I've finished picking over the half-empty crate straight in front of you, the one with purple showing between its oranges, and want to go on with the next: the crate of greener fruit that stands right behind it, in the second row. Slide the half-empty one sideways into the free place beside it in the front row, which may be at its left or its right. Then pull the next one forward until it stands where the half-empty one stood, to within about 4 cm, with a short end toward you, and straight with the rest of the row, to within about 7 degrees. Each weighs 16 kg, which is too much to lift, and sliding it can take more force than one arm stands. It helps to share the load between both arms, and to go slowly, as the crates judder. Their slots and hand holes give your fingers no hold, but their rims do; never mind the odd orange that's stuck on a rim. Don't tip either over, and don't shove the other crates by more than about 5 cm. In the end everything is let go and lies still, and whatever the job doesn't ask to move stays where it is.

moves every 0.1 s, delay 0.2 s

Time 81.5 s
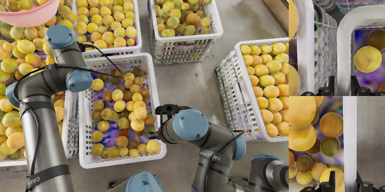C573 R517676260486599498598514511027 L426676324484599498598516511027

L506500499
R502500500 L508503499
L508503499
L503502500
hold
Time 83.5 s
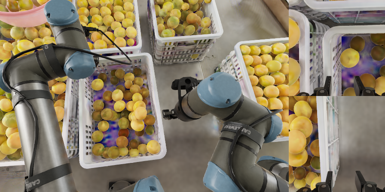C573 R532656282488599501599512510037 L440657331486599501598514511038

R533496555 L539496527502501498500
R534496554502500498500 L539496527502500498500
R534496554 L539497527502500498500
R534496554502500498500 L539496526502500498500
R533497555502501498500 L540497527502500498500
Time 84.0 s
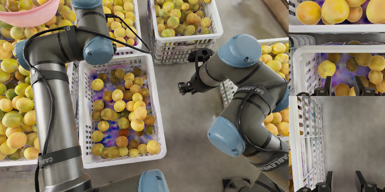C573 R547654306490599504599509511037 L458654343489599504599511511038

R533497554503501498500 L540497527502501498500
R533498554502501498500 L539499527502501498500
R534498554502500498500 L539499527502501498500
R534499555502500498500 L539499527502500498500
R534499555 L540499527502500498500
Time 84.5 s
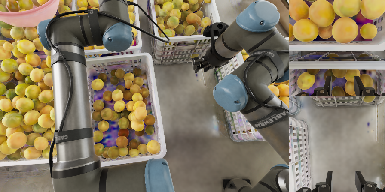C573 R562652331493599508599506510037 L475652355491599508599508510038

R534500555502500499500 L540500527502500498500
R534500554502500498500 L540501527502500498500
R533501554503501498500 L539501527502500498500
R533501554502501498500 L539502527502501498500
R534502555502501498500 L539503527502501498500
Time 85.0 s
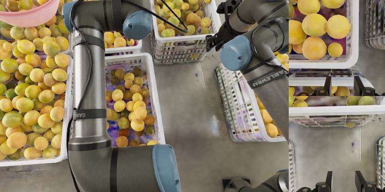C573 R577651355495599512599504510037 L493651367494599512599505510038

R534502554 L540503527502501498500
R534503554502500498500 L540503527502500498500
R533503554 L540504527502500498500
R532507551502500498500 L533510523
R530510549502500498500 L528516519502500499500
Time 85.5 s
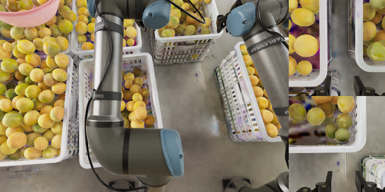C573 R592651380497599515600501509037 L511651379497599516600501510037

R519520529 L515522510
R508525513 L507523505
R500520500 L500516500
R500506500 L499505500
hold
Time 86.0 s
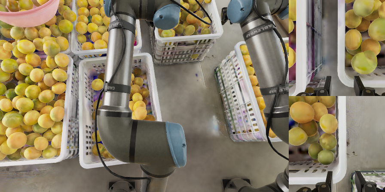C573 R599659392499599517600499509037 L518659384498598518600500510037

hold
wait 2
R499512502500500501495 L499511502499501499495
R498524505500500501495 L498522504499501499495
R498528504500500501493 L498527504499501500492
R499522502 L499525502
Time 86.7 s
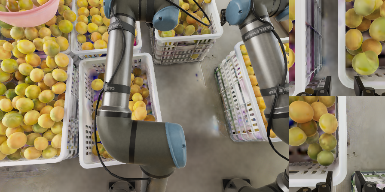C573 R599662393498599517600500509032 L517662384499598517600499509033

R500519500500501500495 L500519501500500500495
R500517500 L501518500
R500516500 L501513500
R500515500 L500511500
R499509500 L500506500
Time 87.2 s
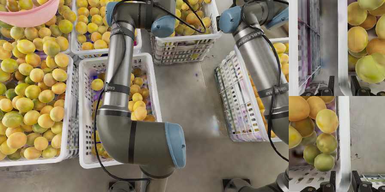C573 R599672393498598517600500509027 L517671385499599517600499509028

R500504500 L500502500
R500500500
hold
hold
R499499500 L499500500
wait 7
R494500499 L495500499
R494501499 L494500499
R494501499 L494500499
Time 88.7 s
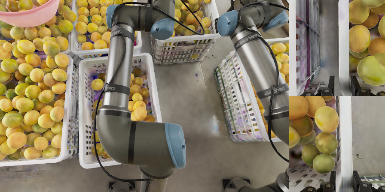C573 R598674393498598517600500509027 L517672385499599517600499509028

R497500499 L497499500
R497500499 L497499500
R497500499 L497500500
R497501499 L497500500
R497501499 L497500500
R498500500 L497500500
R498500500 L498500501
R500500500 L500500500
R500500500
R501500500 L501501500
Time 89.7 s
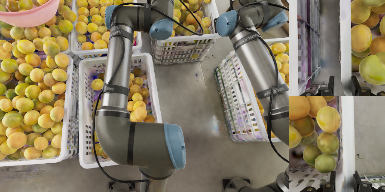C573 R598673393499598517600500508028 L516672385499598517600499508028

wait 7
R504502496500500500493 L504501497500500500493
R507503492500500499493 L507501493500500500493
R508502490500500499494 L507500491500500500493
R505498491 L505497491
R503497491 L504496488
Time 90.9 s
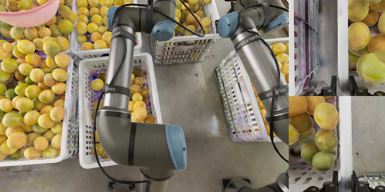C573 R600674391499598517600500509021 L518673383499598518600500509021

R504497488499499500500 L505496485
R503498488 L505497484499499500500
R500500500500500500500 L500500500500500500500
R500500500 L500500500
L499500498
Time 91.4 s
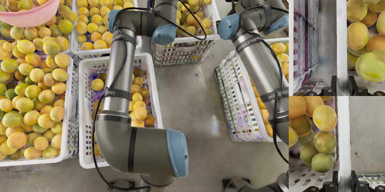C573 R600674391499598518600500509021 L519673383499598519600499509021

R499499503 L499502499
L499498504
hold
hold
hold
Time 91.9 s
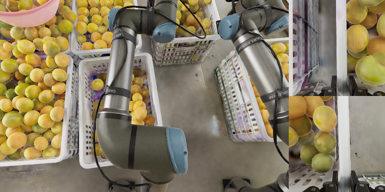C573 R600674391499598518600500509021 L518673382499598518600500509021

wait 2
R500501497499499500500 L500498496
R501501495498499500500 L501496493500499500500
R502501493 L502495491
R503499492 L503496491
R503498491 L504498490
R503498488 L505498486499499500500
R503498487499499500500 L506497484
R505497481 L506495478
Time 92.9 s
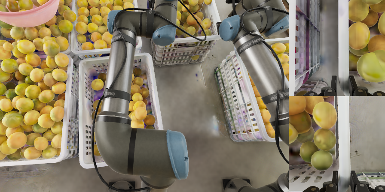C573 R600674390498598518600500509021 L518673381499598518599500510021

R500500500 L500500500500500500500
R500500500500500500500 L500500500
R501498496 L499504513
R500500496 L498504515
R499497500 L499502509
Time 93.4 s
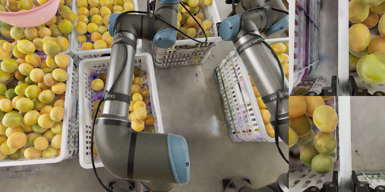C573 R601675388498599517599500510021 L518673380498598519599500511021

R499498500 L499501504
R500498500
R500498500
R500496498499500500500 L502497495498500500500
R500496497498500500500 L503496489496501500500
R500496496497499499500 L504494485495501500500
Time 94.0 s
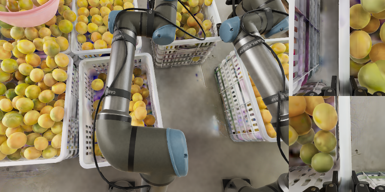C573 R601675388498598517599500510021 L518674381498598518599500511021

R500500497497499499500 L504497488497501500500
R501500495 L503495491
R502501494 L503497492
R502501491 L503497489
R503501488 L504497486
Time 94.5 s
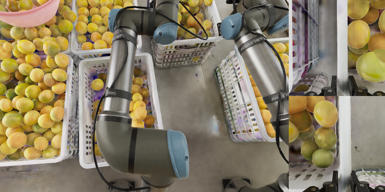C573 R601673387499599515599500511021 L519673377498599514599500511021

R503500486 L504497484
R503500486 L505498484499499500500
R503500486 L505499484
R503501486 L505500484
R504501484 L506498479
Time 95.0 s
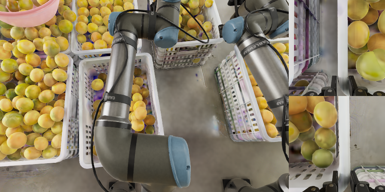C573 R601672383499599516599500511021 L519672374498599515599500511021

R500500500500500500500 L500500500500500500500
R500500500 L500500500
R498499511 L500498502
R499499508 L501496504
R500501504
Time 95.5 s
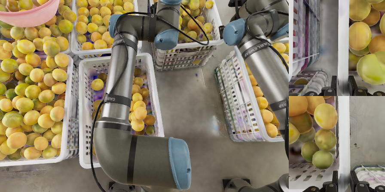C573 R601671383498599516599500511021 L520672374498599515599500512021

R501502500
R501502500
R502506495496500500500 L501500496497501499500
R503511491492500499500 L501500492494501499500
R502512491492500499500 L501501493494502499500
R501506493495500499500 L501501494497501500500
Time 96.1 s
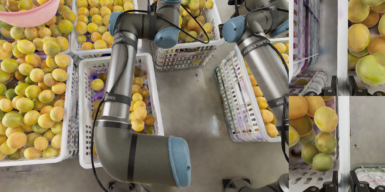C573 R601673383499599512599500511021 L520672372499599512599500511021

R501501493 L501501493
R502499491 L502501489
R502499488 L503501485
R503499486 L504500483
R500500500500500500500 L500500500500500500500
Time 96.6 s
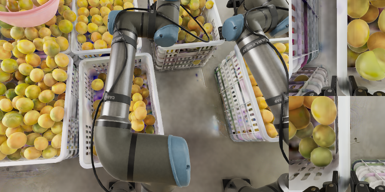C573 R602674381499600509599500511021 L520672372499599510599500511021

R500500500 L500500500
L499499501
R499499503 L499499503
L499499504
hold
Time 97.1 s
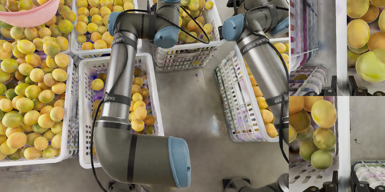C573 R602674381499600510599500511021 L520673371499599510599500511021

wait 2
R500501497496500500500 L500499497497499500500
R500502494493499499500 L500498494493498499500
R500501492494499500500 L501499492493498499500
R501501492 L501500492497499499500
R502499491 L502500490
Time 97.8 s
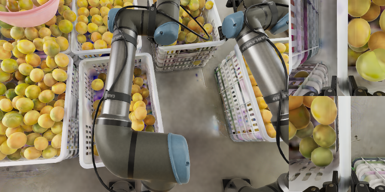C573 R602674380500600503599500512021 L520672370500600504599500512021

R503497488 L503499486
R503497486 L504499484
R503497485 L505499483
R503498485 L505498483
R503498485 L505498483
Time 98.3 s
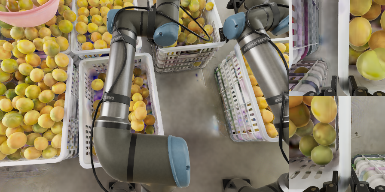C573 R602674377499600504599500512021 L520672367500600505599499513021

R500500500 L500500500500500500500
R500500500 L500500500
R499500507
R500498503 L500499503
L500501500
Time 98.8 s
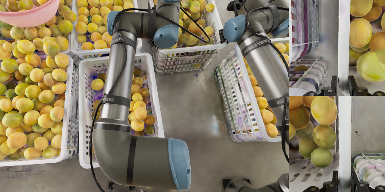C573 R602674377499600504599500512021 L520672367500600506599499513021

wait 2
R500500496499500500500 L501501496497501500500
R500501493497500499500 L502502492493502500500
R500500490497500499500 L502501490494501500500
R500497491 L503500491
R501498491 L503500488
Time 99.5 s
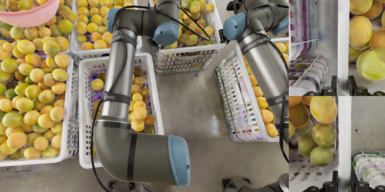C573 R602674375500600501599500512021 L520672365500600500599500512021

R502498489 L504499485
R503498487 L505498483
R500500500 L500500500500500500500
R500500500500500500500 L500500500
R499500502 L500498501
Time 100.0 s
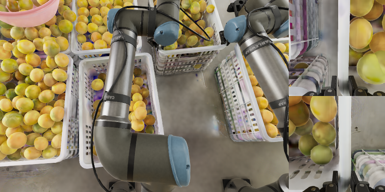C573 R602674374500600502599500512021 L520673365500600501599500512021

R499499503 L500499503
R499499504
hold
hold
hold
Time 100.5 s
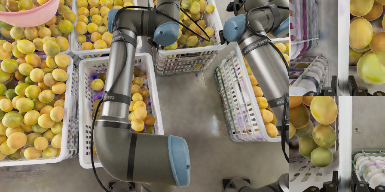C573 R602674375500600502599500512021 L520673365500600501599500512021

R500499497497500500500 L501498497497500500500
R500498495493500499500 L503497493494501499500
R501498493494500499500 L503498491495501499500
R501499493 L503500491
R502499491 L503500489
R503498488 L504499485
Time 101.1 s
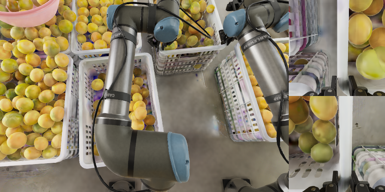C573 R602674373501600497599500512021 L521672364501600498599499512021

R503498486 L504499483
R503497486 L505498482
R503497486 L505496482499500500500
R500500500500500500500 L500500500
R500500500 L500500500500500500500
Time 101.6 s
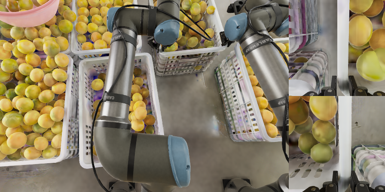C573 R603674371501600497599500512021 L521672361501600498599500512021

R499500509 L499499500
R499498506 L499502500
R499500504 L500499504
hold
hold
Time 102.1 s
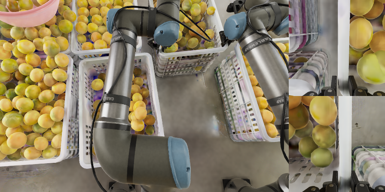C573 R603674372500600498599500512021 L521673362501600498599500512021

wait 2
R501499496497500500500 L502499496497500500500
R501499492494499499500 L503498492494500500500
R501499490495499499500 L503498489495500500500
R501500491 L503499490
R501499491 L503500488
R502498489 L504499485
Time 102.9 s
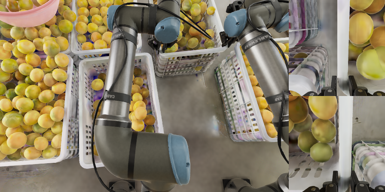C573 R603674370501600493599500513021 L521672360501600495599500512021

R503498486 L504498482
R500500500500500500500 L500500500500500500500
R500500500 L500500500
L499499500
R499500503 L499502500
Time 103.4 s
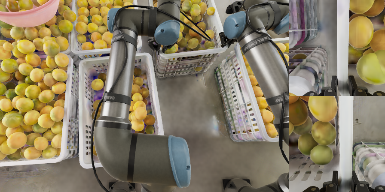C573 R603675370501600494599499512021 L521673360501600494599500513021

L499498504
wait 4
R501498498499499500500 L501498496500499500500
R501497496 L502496492499498500500
R502497494 L503496490
R502498492 L503497490
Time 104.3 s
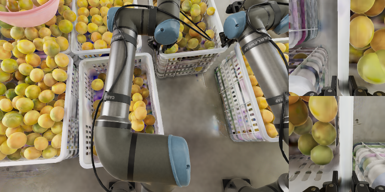C573 R603674370501600494599500513021 L521673359501600494599500514021

R502496491 L503497489
R502496489 L504497485
R503496486 L505496482
R503496483 L505495477
R500500500500500500500 L500500500500500500500
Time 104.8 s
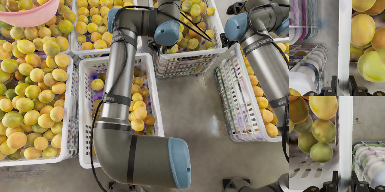C573 R603675370501600495599500513021 L521673357501600495599500515021

R500500500 L500500500
R498500515 L500501512
R498499511 L500500508
R500499503 L500500504
hold
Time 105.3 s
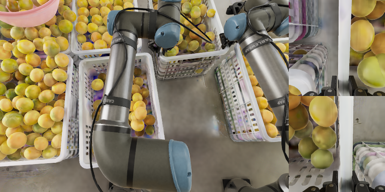C573 R603675371501600495599500513021 L521673359501600495599500515021

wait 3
R501498494498500500500 L502498494498500499500
R502498489496499500500 L503497488496501499500
R503497485494499499500 L504496484494501499500
R503495488496499500500 L503496487497500500500
R502496490 L503497490
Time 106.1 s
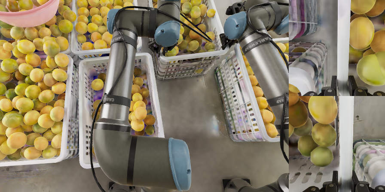C573 R603675367502600490599500514021 L522673355502600490599500514021

R501498491 L503499488
R502498487 L504498485
R502497486 L504497483
R500500500 L500500500500500500500
R500500500500500500500 L500500500
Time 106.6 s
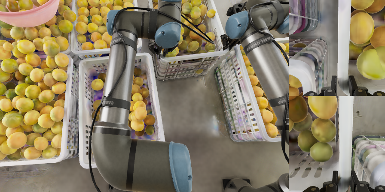C573 R604674365501600490599500514021 L522672355502600492599500515021

R499499502
R499499503 L500500503
R499500504
hold
hold
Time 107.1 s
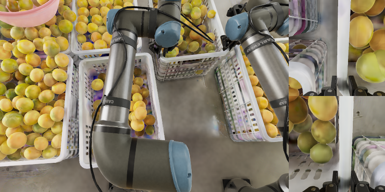C573 R604674366501600490599500514021 L522672355502600492599500515021

R500499498499501500500 L500500497499501500500
R499497495 L501500494497503500500
R500497493 L501500491498502500500
R500497492 L502499491
R501497491 L502499489
R502497488 L503497486
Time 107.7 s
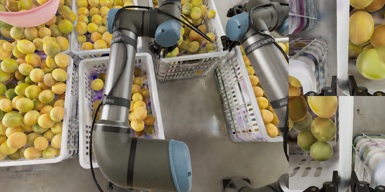C573 R604674364501599490599500513021 L522673354501600491599500513021

R502498486 L504497484
R503498484 L505494477
R500500500500500500500 L500500500
R500500500 L500500500500500500500
R499501510 L500498496
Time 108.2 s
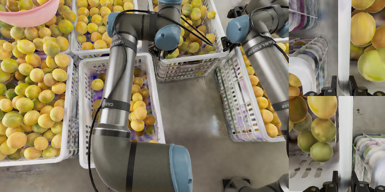C573 R604674362501600491599500513021 L522674353501600491599500514021

R499499507 L500500496
R499501504 L500497500
R500500500 L500497500
hold
hold
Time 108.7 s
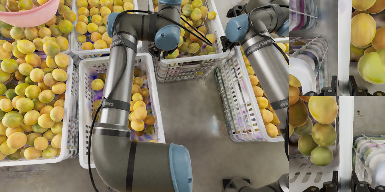C573 R603674365501600491599500513021 L522674352501600491599500514021

hold
R500498495499500500500 L501496498
R501497490498501499500 L502493496499501500500
R501497487 L502493493
R501497489 L502497492
R502497490 L503501489
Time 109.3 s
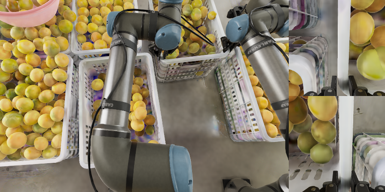C573 R604674362502599489599500513021 L522671351501600490599500513021

R502497488 L503501485
R503497486 L504500483
R503496485 L504500483
R504495479 L504502487
R500500500500500500500 L500500500500500500500
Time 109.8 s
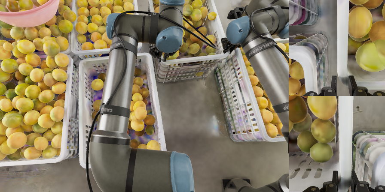C573 R604674361502599490599500512021 L523670347501600491599500513021

R500500500 L500500500
R500500501 L498499509
R500498501 L499502501
L500502501
L500502500
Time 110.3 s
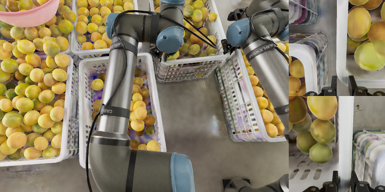C573 R604675361502599490599500512021 L523669348501600491599500513021

L500502500
hold
hold
hold
R499498500 L500493500
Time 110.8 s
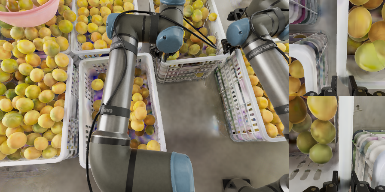C573 R604675361502599490599500513021 L523669348501600491599500513021

R499496501500501500500 L500487500
R499497501 L500488501
L500496501
L498501508499501500500
L497500515498502500500
L497500513
L499501506
